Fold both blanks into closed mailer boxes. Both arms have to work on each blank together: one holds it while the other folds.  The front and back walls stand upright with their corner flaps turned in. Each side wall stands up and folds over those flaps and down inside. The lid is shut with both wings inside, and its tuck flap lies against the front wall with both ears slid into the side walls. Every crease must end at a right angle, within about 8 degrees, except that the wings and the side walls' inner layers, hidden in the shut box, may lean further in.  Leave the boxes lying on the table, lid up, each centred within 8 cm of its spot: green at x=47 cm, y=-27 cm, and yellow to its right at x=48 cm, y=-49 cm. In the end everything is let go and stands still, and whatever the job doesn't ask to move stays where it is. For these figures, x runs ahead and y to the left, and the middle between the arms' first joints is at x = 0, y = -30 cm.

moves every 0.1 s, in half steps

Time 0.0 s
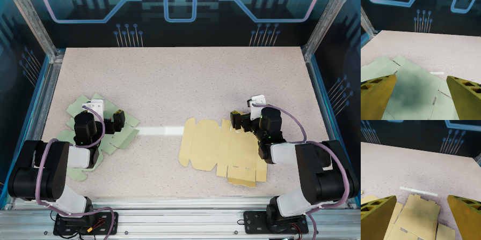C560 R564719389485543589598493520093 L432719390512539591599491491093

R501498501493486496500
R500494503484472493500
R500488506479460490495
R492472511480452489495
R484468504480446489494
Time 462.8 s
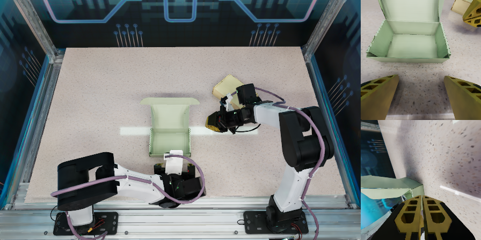C560 R525727377418557509556582487000 L496733342505562578600496497084

R451444564513474566500 L482500533513494513500
R438444560518476562500 L482500527511494511500
R440444547519478552500 L480504517509496514500
R442444533519480544500 L480506514509496514500
R444442523519482535500 L478506514507496515500
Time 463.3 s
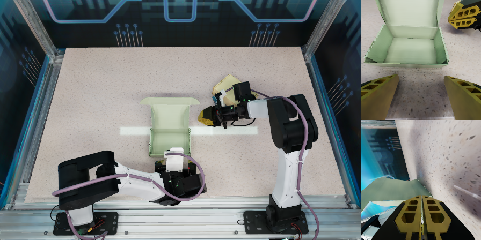C560 R518728383407536502536593488000 L496732344505560580600495498084

R445444519517482531500 L476508513507496515500
R454450519517484528500 L479506510504496513500
R462454519517486525500 L485504507503498508500
R468456516516488521500 L489502503501498507500
R470454513516490518500 L492502500
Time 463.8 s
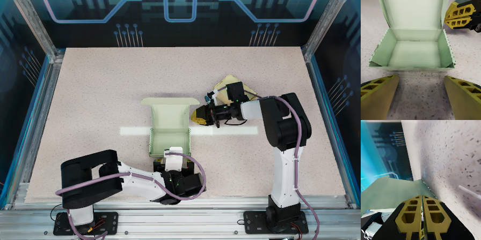C560 R512727384405530498530595489000 L494732346501558582600499499084

R469454512516490518500 L493504499
R469454512517492517500 L496502499
R473458510517492517500
R480462512516492515500
R487466510514492514500
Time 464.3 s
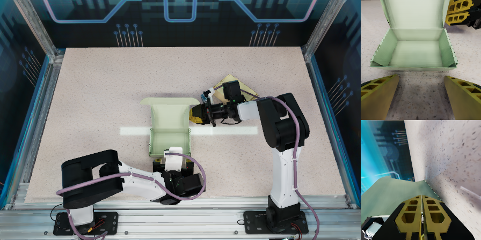C560 R508725384404528498528595491000 L494733346500558582600501500084

R492468509513494513500
R492468509513492513500
R492468509514492514500
R492472506513492513500
R493476507511494508500
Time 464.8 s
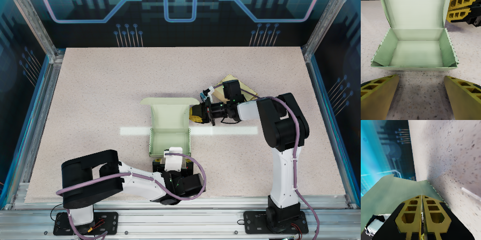C560 R507723384403525497525597494000 L493733346500558582600501500084

R496482507509496506500
R497490506
hold
hold
R500504500
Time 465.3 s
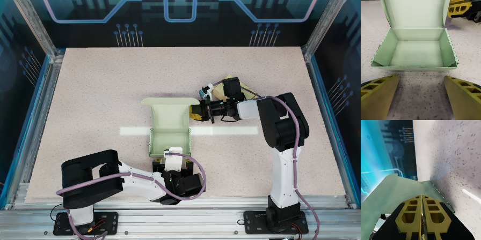C560 R507721385403523496523597497000 L493733346500558582600501500084

R500504500
hold
hold
R501500484 L501498507
R501498470 L502494513
R501496465 L502494516
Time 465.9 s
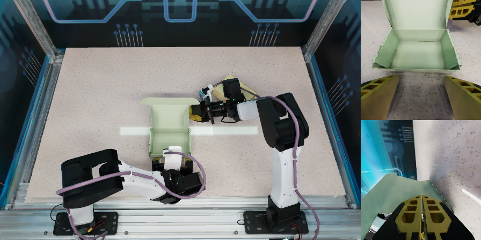C560 R507722384403523495523597497000 L492733347498558582600502501084

R501490462 L506494514
R500474472501500499500 L509494511
R500462477504500496500 L513494510500506497500
R501456479504498493500 L514494506500506494500
R503462472503496489500 L517494503499506493500
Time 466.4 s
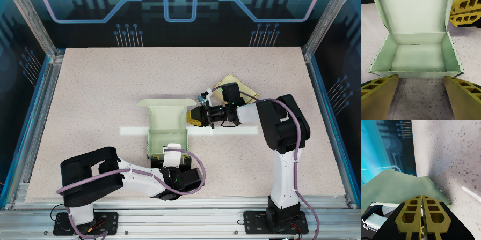C560 R506722379403524493524597498000 L491732349497557582600504501084

R501466470498494482500 L516494501499504493500
R498466467497492475500 L514496500499504493500
R497464466497494469500 L514494500500504492500
R501468465497496466500 L514494500500504492500
R507474465495498468500 L508496500500502494500
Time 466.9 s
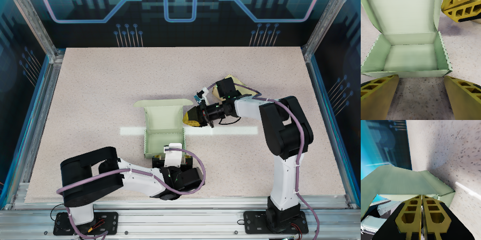C560 R504718375407535488536593499000 L493732349499558582600502500084

R510482467495500468500 L504496499
R511484469498504467500
R510482470498506467500
R510476476501506473500
R511476483503506480500
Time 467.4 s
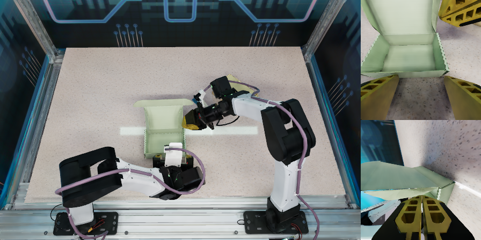C560 R504719371414548486549587498000 L494732349500558582600501499084

R513478490500506486500 L496502499
R513478493501504490500 L496502499
R511476494500504492500 L496502499
R508474494501504493500 L496502499
R508474494503504494500 L496502499
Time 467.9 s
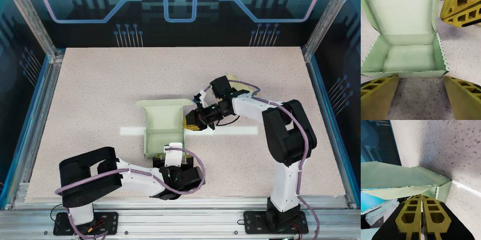C560 R504718371415552487553585498000 L494732349500558582600501499084

R507476496 L496502499
R504484496
R503498494
R501506496
R501506496
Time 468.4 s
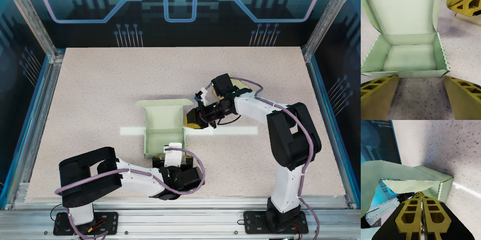C560 R505715370416553489554584499000 L493732349500558582600501499084

R500504497
R500504497
R500504497
R501504499
R501504499
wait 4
R501504499
hold
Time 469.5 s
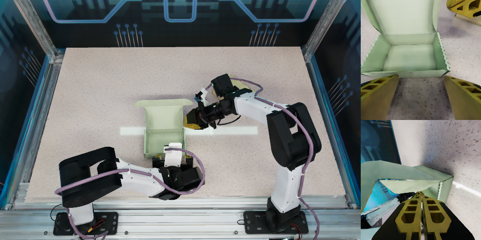C560 R505715370416553489554584498000 L493732349500558582600501499084

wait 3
R520504500 L500500492
R540506500 L500500483
R538508521493492507500 L484502482500494500500
R534506545485484513500 L470504482500488500500
R513512564476482519500 L472504495501488501500
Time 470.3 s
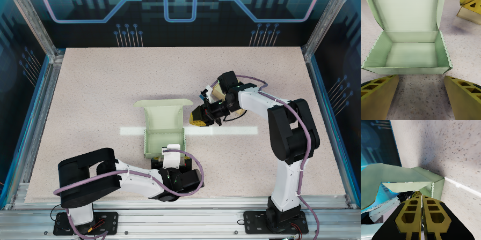C560 R510716373416553487553585497000 L492732348499559581600500501084

R502526561468480519500 L477504506501490501500
R489526534458480520500 L489502511504494501500
R478516520456482522500 L492502511
R482506502463486520500 L492500511
R477496486466490517500 L492500511
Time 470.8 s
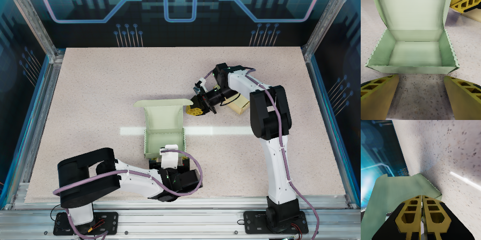C560 R507721387413540471545589490000 L490733347497559581600500503084

R474492480469490514500 L494500509
R472492486470492513500 L494500509
R472498486473492510500 L494500509
R476504482473494507500 L494500509
R480502480475494506500 L497498509
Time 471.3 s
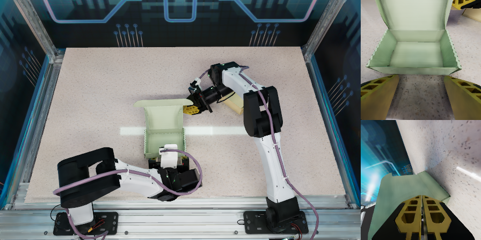C560 R503719387413533464541590484000 L489733348496559581600500504084

R483500480477494506500 L500500506
R483498480477494506500
R484500479479494504500
R488504480480496503500
R493508485483498503500 L500504500
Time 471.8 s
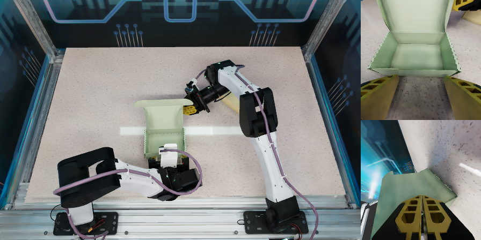C560 R501718386413531460540590482000 L489732349496557582600500505084

R496510487483500503500 L500504500
R497510492484500502500
R497510492484500502500
R496510493487500502500
R497506494490500502500
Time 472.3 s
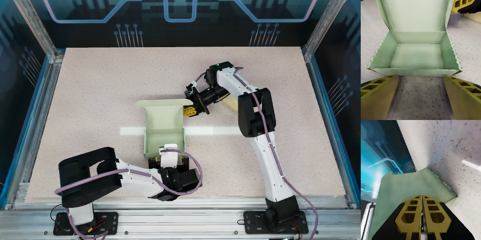C560 R501719385413528459539589478000 L489733349496558582600501505084

R499498496
R499496499
hold
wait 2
R500496494
R498492487
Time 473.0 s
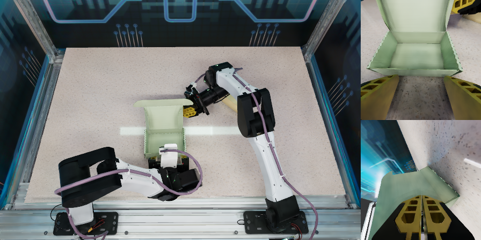C560 R501719384413526458539589475000 L489733349496558582600501505084

R500488480508500497500
R500480475517500497500
R497460477528500497500
R497446486540498497500
R496452490545500494500
